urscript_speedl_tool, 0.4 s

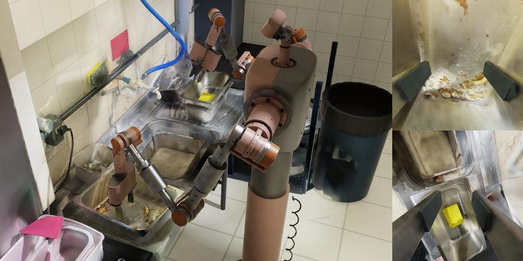R -3 990 1896, -36 93 -5, -73 -25 63, 43. L -265 1182 1219, 0 100 -1, 36 1 93, 78. Camera 1240, 0 56 83, 100 0 0

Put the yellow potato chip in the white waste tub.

speedl(in_tool([0.000, 0.000, 0.000, 0.00, 0.00, 0.00]), a=5) # right
rq_move(116) # right
speedl(in_tool([-0.009, 0.057, 0.003, 0.08, 0.15, 1.49]), a=5) # left
rq_move(0) # left
